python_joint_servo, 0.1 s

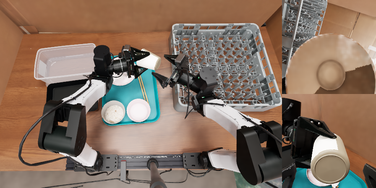R joints 13 90 38 50 -43 0, 380 -48 244, 56 83 -1, 83 -56 -2, 90. L joints -11 105 59 34 64 -95, 409 10 233, 24 -97 -8, 28 -1 96, 72. Camera 69 36 792, 33 0 -95, -2 -100 -1
right.servo_j([0.221, 1.569, 0.656, 0.874, -0.755, -0.007])
right.gripper.move(0.090)
left.servo_j([-0.198, 1.831, 1.032, 0.593, 1.111, -1.651])
left.gripper.move(0.072)

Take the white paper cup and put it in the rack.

right.servo_j([0.247, 1.612, 0.683, 0.893, -0.714, 0.002])
left.gripper.move(0.067)
